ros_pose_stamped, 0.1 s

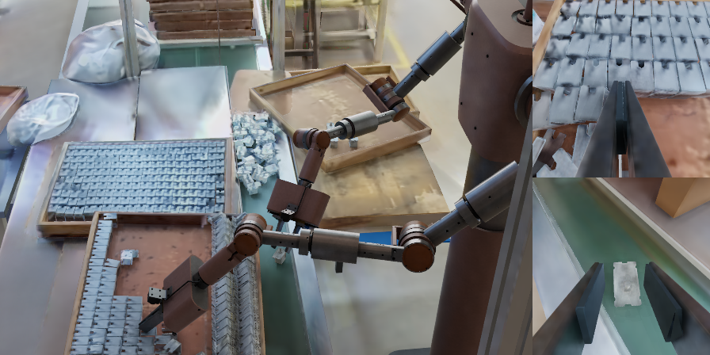R 550 49 28, 41 63 -66, 84 -54 0, 32. L 862 400 141, 72 3 -69, 2 -100 -1, 0. Camera 705 1507 1312, -6 -80 -59, -100 8 0
right_pose: {position: {x: 0.5498, y: 0.0487, z: 0.0284}, orientation: {x: -0.802, y: -0.434, z: -0.361, w: 0.198}}
right_gripper: {position: 0.0319}
left_pose: {position: {x: 0.8624, y: 0.4004, z: 0.1413}, orientation: {x: -0.920, y: -0.008, z: -0.391, w: 0.011}}
left_gripper: {position: 0.0000}

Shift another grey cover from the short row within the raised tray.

right_pose: {position: {x: 0.5505, y: 0.0467, z: 0.0272}, orientation: {x: -0.803, y: -0.432, z: -0.360, w: 0.199}}
right_gripper: {position: 0.0314}
left_pose: {position: {x: 0.8594, y: 0.3769, z: 0.1393}, orientation: {x: -0.922, y: -0.008, z: -0.387, w: 0.010}}
